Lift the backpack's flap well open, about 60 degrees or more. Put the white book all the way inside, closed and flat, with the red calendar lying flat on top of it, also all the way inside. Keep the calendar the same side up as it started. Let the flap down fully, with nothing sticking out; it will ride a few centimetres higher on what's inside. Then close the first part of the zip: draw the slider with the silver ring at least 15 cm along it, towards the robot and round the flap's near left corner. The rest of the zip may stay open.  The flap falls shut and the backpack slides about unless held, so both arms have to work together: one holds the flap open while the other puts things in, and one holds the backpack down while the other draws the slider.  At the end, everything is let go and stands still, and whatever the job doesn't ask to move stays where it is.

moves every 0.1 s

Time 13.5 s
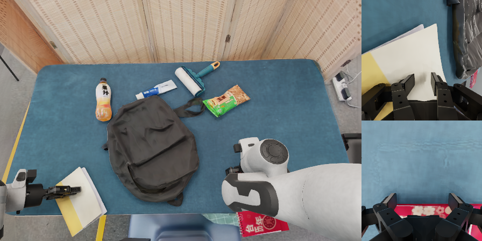C566 R557713285501600501599499514085e558555227 L396709268573566516565425513030e405563236

R498480509 L500479491498503503500
R498467510 L500467493499502503500
R486466513497500507500 L498469482500498500500
R472468516496500513500 L496474470501495498500
R471477513496499514500 L499482470501495497500
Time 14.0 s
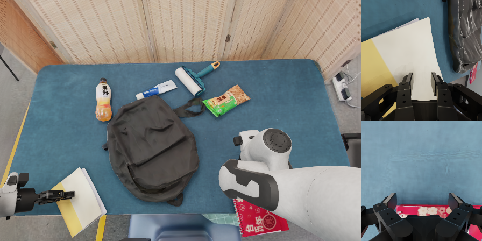C566 R553707289495600498599505512085e557553223 L393703262572567516566426515030e407559230

R468483514496499517500 L498487463501493495536
R467487513496499519500 L497489460502493494536
R474490511497499517500 L497491467503495495533
R472492514498499519500 L495491465504495495524
R469493515498499521500 L494491463504494494516
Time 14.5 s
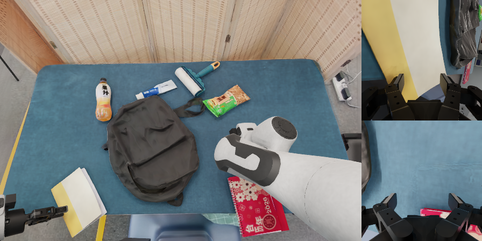C566 R543703292476597494596525511085e557553223 L391702249574563523560423521062e403558225

R473496513498499518500 L496492469504496495507
R470496515498499520500 L494496465504495494500
R467496516499499522500 L493500462504494494500
R471496514499499519500 L495501468503495494500
R469495516500499521500 L496515474503498496500
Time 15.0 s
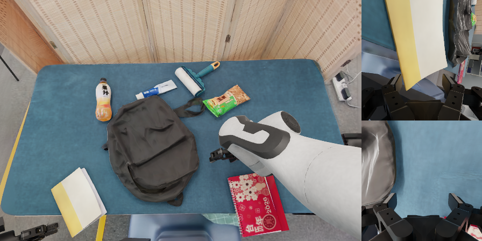C566 R534702295457590490589544509085e558555227 L388701236575558533553419524066e398560222

R468495516500500522500 L497525482502500497500
R472495515501500519500 L497525489502502498500
R472495515502500519500 L497519497
R471495515502500520500 L496512502
R471494515502500520500 L495505506
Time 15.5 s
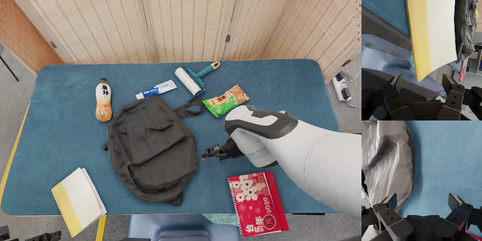C566 R525701297440579488579561507085e560558233 L389708231576557532551418525066e392565227

R478495514502500515500 L495501507
R481495514502500514500 L495499507503500500500
R482494513503500513500 L496499507503500500500
R482493513503501513500 L497499505
R483493512503501513500 L499500503
